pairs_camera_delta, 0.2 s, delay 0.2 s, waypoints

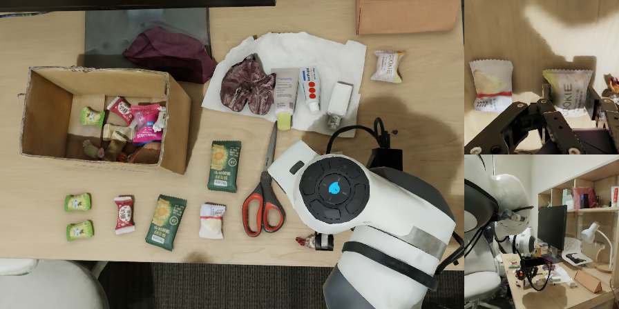R 154 91 834, 15 16 98, -3 99 -16, 39. Camera 868, -15 -17 -97

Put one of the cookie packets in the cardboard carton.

position x=-43 y=-20 z=-55 rotation rx=+0.1 ry=-0.5 rz=+0.1 grip=+1
